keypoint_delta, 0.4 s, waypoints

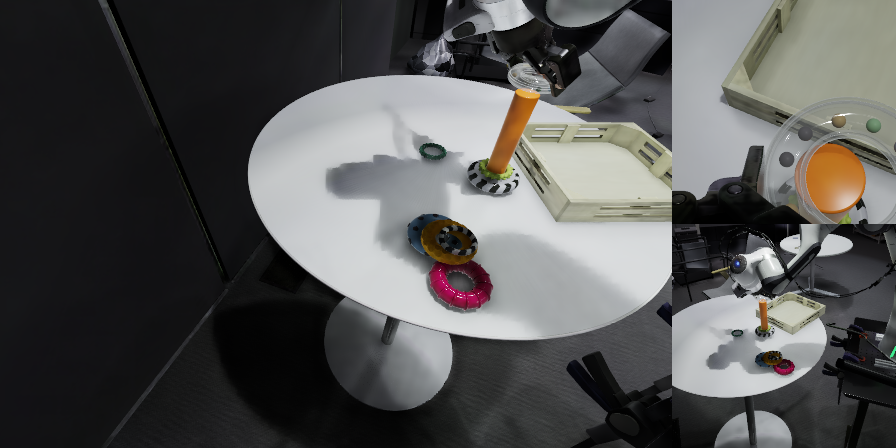R 336 221 543, 63 71 31, 42 3 -91, 84. Camera 439, 1 72 69, 100 -1 0

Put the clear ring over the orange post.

R492504510523501458488495531
